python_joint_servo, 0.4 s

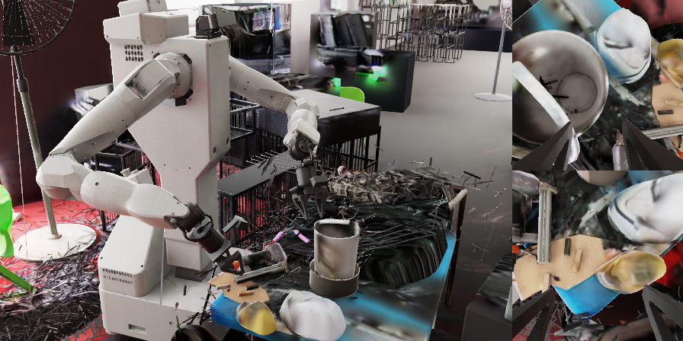R joints 37 -49 -28 107 -11 -28 59, 392 -496 642, 42 42 -81, 71 -70 1, 89. L joints 65 8 -84 -86 100 50 -41, 561 -270 723, 33 -41 -85, -77 -63 1, 49. Camera 889 -1653 1381, -33 88 -34, 94 35 0
right.servo_j([0.653, -0.864, -0.487, 1.861, -0.191, -0.481, 1.024])
right.gripper.move(0.089)
left.servo_j([1.138, 0.144, -1.474, -1.492, 1.742, 0.880, -0.724])
left.gripper.move(0.049)

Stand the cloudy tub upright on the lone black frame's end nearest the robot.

right.servo_j([0.652, -0.862, -0.487, 1.861, -0.190, -0.481, 1.024])
left.servo_j([1.233, 0.113, -1.556, -1.462, 1.816, 0.826, -0.704])
